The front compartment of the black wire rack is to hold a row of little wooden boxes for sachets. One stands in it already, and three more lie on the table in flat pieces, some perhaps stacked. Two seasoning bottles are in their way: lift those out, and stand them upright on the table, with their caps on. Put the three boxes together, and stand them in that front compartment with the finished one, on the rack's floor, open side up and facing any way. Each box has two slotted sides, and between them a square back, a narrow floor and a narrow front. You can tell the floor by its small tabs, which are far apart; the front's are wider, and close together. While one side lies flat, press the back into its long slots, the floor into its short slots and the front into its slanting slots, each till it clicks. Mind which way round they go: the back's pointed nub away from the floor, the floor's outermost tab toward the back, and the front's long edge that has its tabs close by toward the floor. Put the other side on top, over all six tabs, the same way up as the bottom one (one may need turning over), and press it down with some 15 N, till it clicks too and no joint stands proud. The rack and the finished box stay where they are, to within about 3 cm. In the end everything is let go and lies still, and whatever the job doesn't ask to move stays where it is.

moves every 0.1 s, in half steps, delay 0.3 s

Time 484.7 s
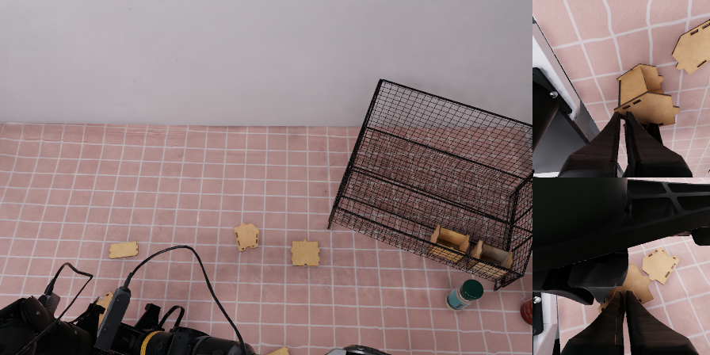C562 R436717283434574516526502596004 L433717276526596492524501597004

R494498501 L497504512506502503500
R494498501 L497504512506502503500
R494498501 L497504512506502503500
R494498501 L496504514506502503500
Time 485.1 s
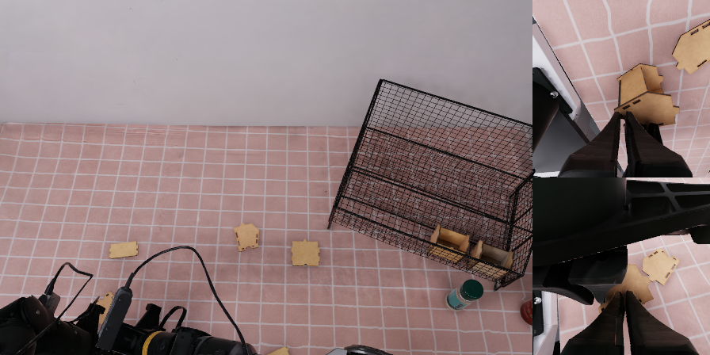C562 R436716283434573516526503596004 L433717276526596492525501597004

R494498501 L496504514506502503500
R494498501 L497504512506502503500
R494498501 L497504512506502503500
R496498502 L497504512506502503500
R496498502 L497504512506502503500
L496504514506502503500
L497504512506502503500
L497504512506502503500
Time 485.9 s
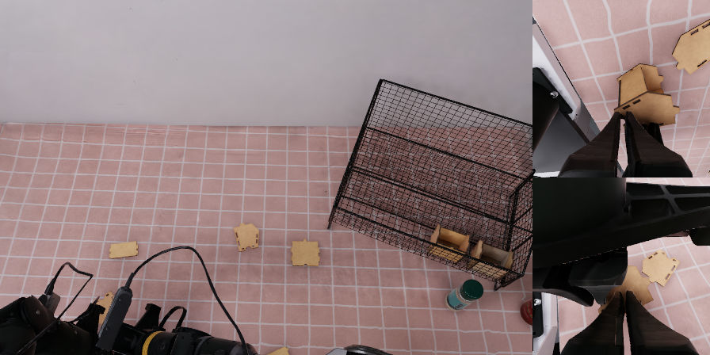C562 R436716283433572516526503596004 L433717276526596492525501597004

R502492500 L497500512
R504484500 L497496508504502502500
R514468500 L497488506502500502500
R525450497 L498480502500500502500
R543424491 L498478504
R556402489502500502500 L498478504
R572404501500506502500 L497480506504504502500
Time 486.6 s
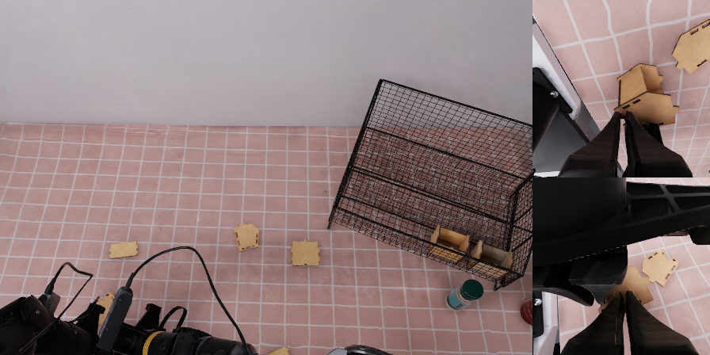C562 R437715283433573516527503596004 L434716276527596492525502597004

R587414515494514499500 L499480508506506503500
R606444543487528494516 L497484510509522505540
R619468565481538490516 L497488512513538508540
R632482578475548487509 L494492515517558512540
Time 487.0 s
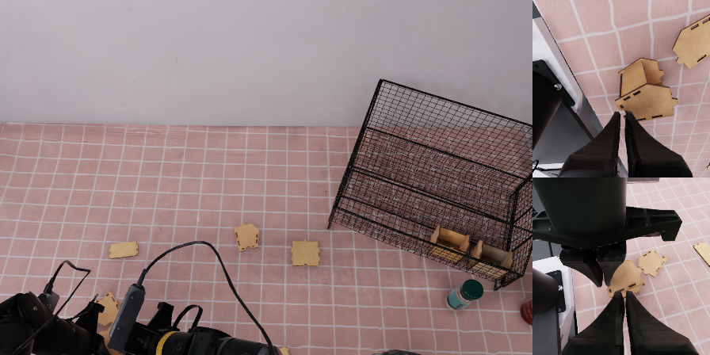C562 R447702282433572517529505596004 L434714276528596490524503597004

R637486583474552485500 L492496517518570514531
R641486584473556487500 L489498521520578517518
R643486584475558489500 L489500525524584517506
R643486584477562491500 L488500529526586517500
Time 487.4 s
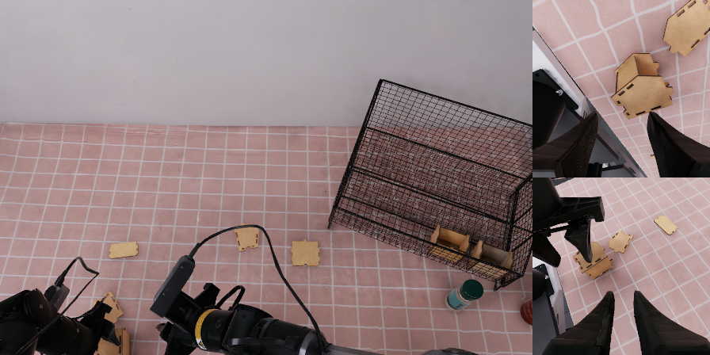C562 R466699293442579522552514584019 L435713276523597488548500588062

R643486582477564491500 L490500531526586517500
R621488567481554494500 L490498529526586517500
R600488552484544496500 L492498529526588517500
R561490528492526497500 L493498525522574515500
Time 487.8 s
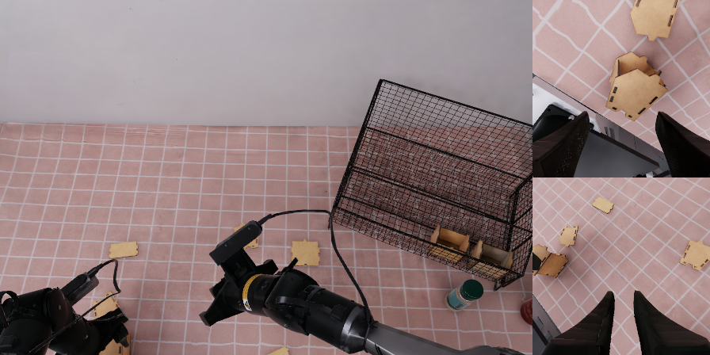C562 R488697307456585528578521559019 L434714278512599488582497558067

R533490510496512498500 L493500521519560512500
R516490500 L494498517515536510500
R512490499 L496496516511520505500
R510488499 L496496514510510503500
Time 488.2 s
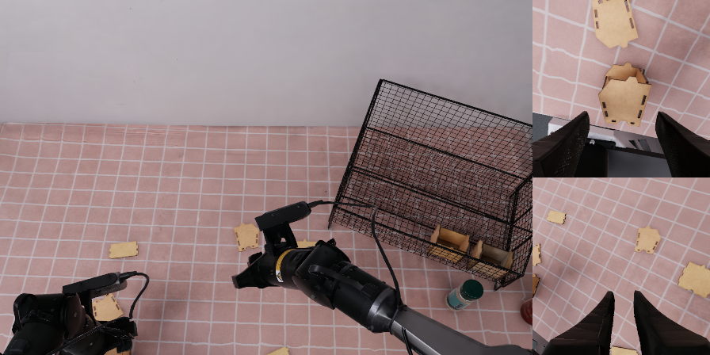C562 R499697313463588530588523541019 L434715280503600494598499520067

R510488499 L496496514510506503500
R508490499 L496496514510504503500
R506494501 L497494512508504503500
R504498500 L497496510506504503500
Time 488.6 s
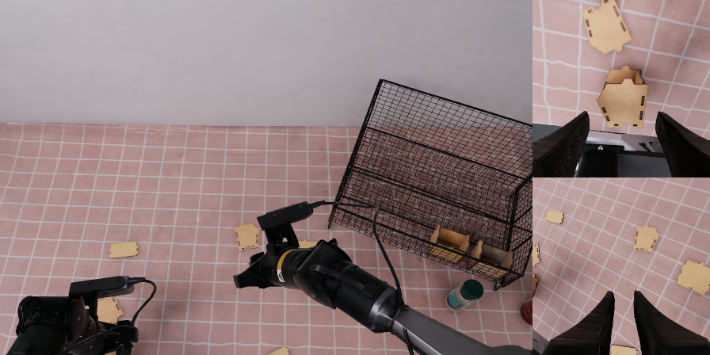C562 R500697313463588530588523541019 L433715280501600495599500513067

L499498506
L499498506
hold
hold
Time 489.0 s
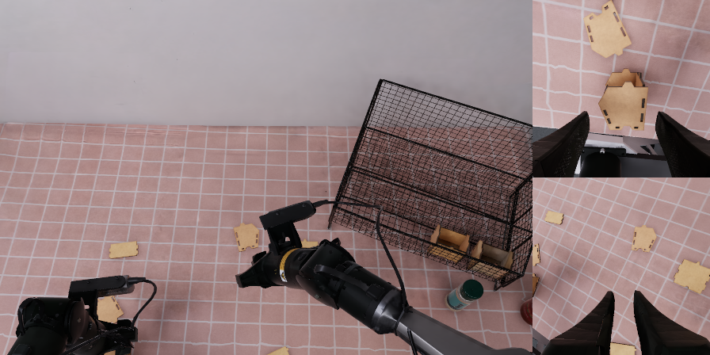C562 R500696313464588531588522541019 L433715281500600498599501511067

hold
L502500498500498498460
L502500496500498498460
L505504495500498498471
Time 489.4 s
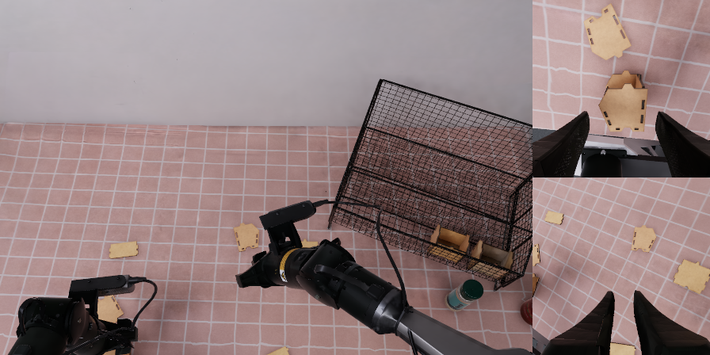C562 R500696313464588531588522541019 L433715282499600499599501511067

L507506491500498498490
L507510489
L507510489
L505510493
